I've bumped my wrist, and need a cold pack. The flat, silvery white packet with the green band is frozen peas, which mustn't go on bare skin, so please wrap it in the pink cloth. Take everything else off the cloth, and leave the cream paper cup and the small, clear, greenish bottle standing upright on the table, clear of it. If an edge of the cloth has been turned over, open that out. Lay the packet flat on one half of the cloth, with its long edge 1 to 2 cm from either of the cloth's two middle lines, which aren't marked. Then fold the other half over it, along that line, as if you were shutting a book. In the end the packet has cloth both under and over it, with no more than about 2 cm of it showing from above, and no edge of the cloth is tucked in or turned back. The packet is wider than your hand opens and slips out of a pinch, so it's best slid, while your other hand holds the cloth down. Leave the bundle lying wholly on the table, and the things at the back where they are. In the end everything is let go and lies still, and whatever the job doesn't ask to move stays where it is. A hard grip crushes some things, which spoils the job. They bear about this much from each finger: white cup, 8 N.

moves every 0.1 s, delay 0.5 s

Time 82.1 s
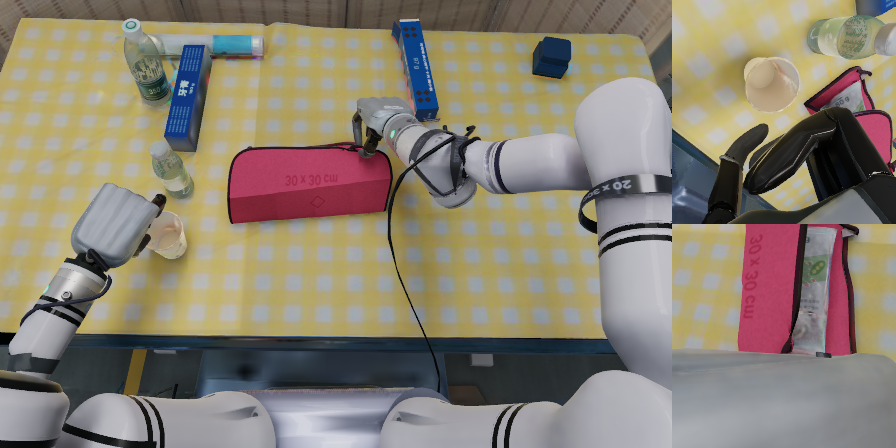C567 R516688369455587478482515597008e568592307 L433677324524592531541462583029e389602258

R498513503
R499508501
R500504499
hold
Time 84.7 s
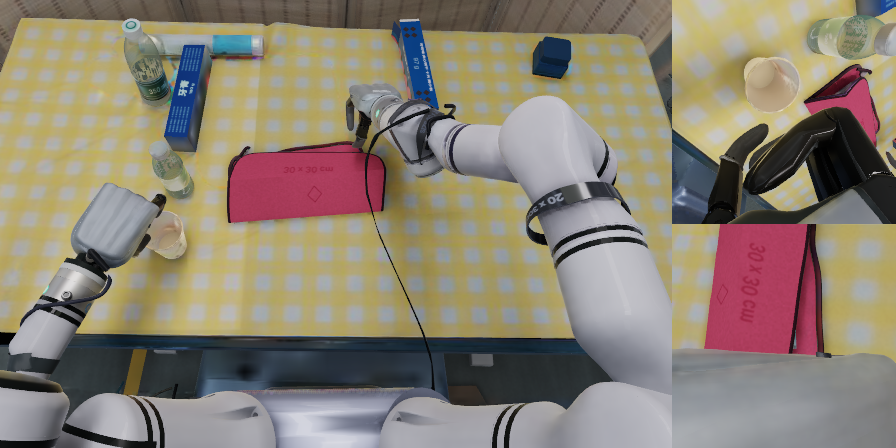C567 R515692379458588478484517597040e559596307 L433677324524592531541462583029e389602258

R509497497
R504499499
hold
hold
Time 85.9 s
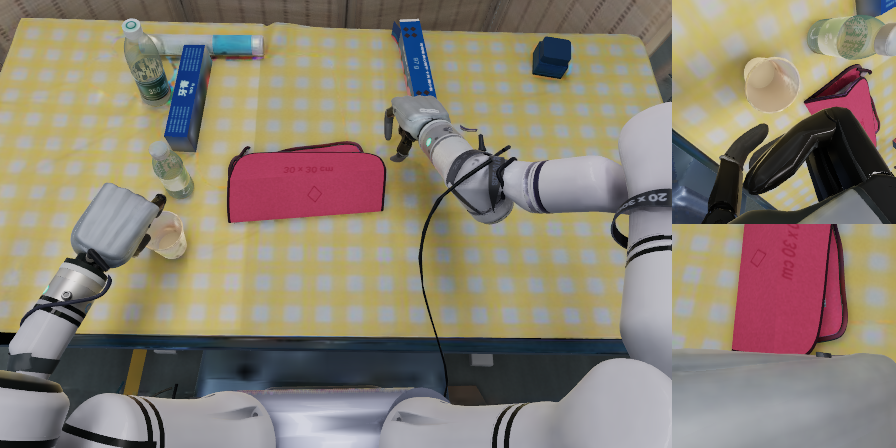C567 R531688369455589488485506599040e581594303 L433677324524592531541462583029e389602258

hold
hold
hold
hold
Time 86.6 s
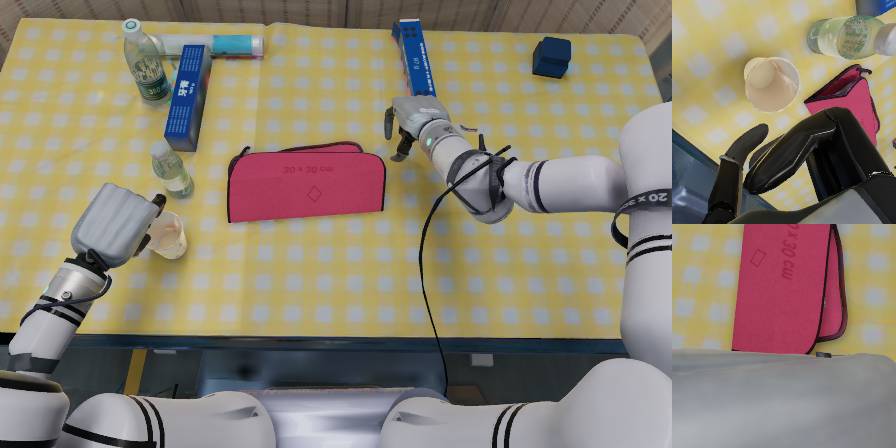C567 R531688369455589488485506599040e581594303 L433677324524592531541462583029e389602258

done
